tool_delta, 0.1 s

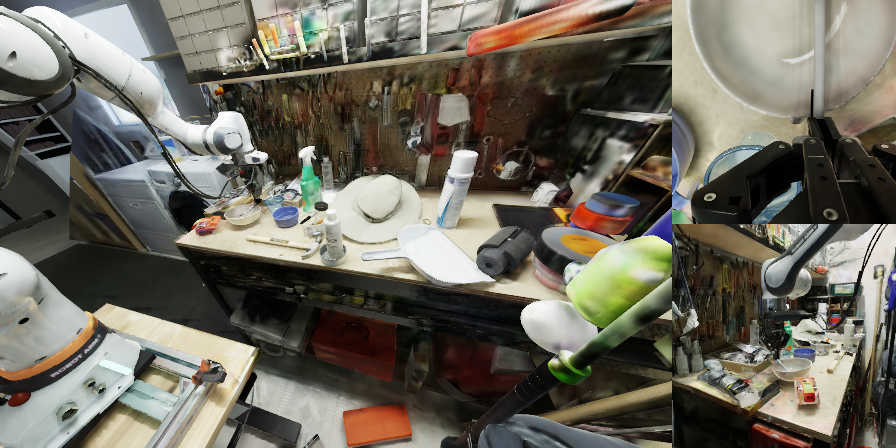R -383 385 787, -2 100 -2, -69 0 72, 8. Camera 449, -4 57 82, 100 8 0

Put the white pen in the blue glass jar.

R504500498500501500492
